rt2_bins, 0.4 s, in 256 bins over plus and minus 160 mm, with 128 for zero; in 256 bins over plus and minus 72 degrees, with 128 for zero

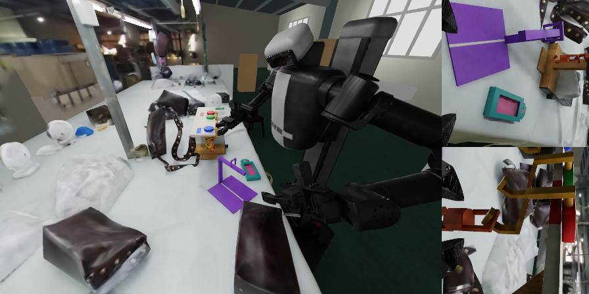R 368 -240 214, 83 52 -20, 54 -84 1, 46. L 187 189 141, 25 -84 -49, -96 -29 1, 92. Camera 482 658 662, -15 -84 -52, -98 18 -1

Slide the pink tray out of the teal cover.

0 114 120 139 128 128 128 124 128 128 128 128 128 128 1
